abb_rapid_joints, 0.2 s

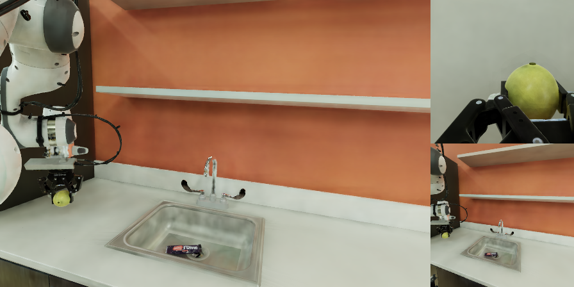R joints 23 34 15 -109 -15 140 14, 494 376 182, -1 -3 -100, -51 86 -2, 52. Camera -81 -349 551, 96 25 -16, 26 -96 6
MoveAbsJ [22.9,34.4,15.0,-109.2,-14.6,140.2,14.0], vmax, fine, tool0;
g_MoveTo 52.3;

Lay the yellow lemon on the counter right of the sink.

MoveAbsJ [14.0,22.7,14.8,-126.5,-11.4,148.1,8.4], vmax, fine, tool0;
g_MoveTo 12.1;
